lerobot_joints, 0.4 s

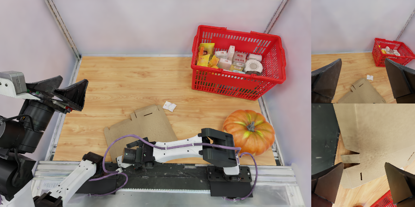R joints 88 113 77 -37 18 -28, 88 82 47, 33 25 -91, 85 34 40, 88. L joints -18 40 98 -48 -3 -14, 135 261 550, 95 -27 18, -31 -92 26, 90. Camera -164 17 952, 50 3 -87, 3 -100 -2
{"right_j1.pos": 87.8, "right_j2.pos": 113.3, "right_j3.pos": 76.8, "right_j4.pos": -36.9, "right_j5.pos": 18.2, "right_j6.pos": -28.2, "right_grip.pos": 97, "left_j1.pos": -18.4, "left_j2.pos": 39.8, "left_j3.pos": 98.0, "left_j4.pos": -47.6, "left_j5.pos": -2.6, "left_j6.pos": -14.4, "left_grip.pos": 99}

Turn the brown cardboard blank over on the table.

{"right_j1.pos": 87.3, "right_j2.pos": 116.2, "right_j3.pos": 76.9, "right_j4.pos": -36.1, "right_j5.pos": 15.5, "right_j6.pos": -28.6, "right_grip.pos": 97, "left_j1.pos": -18.4, "left_j2.pos": 39.8, "left_j3.pos": 98.0, "left_j4.pos": -47.6, "left_j5.pos": -2.6, "left_j6.pos": -14.4, "left_grip.pos": 99}
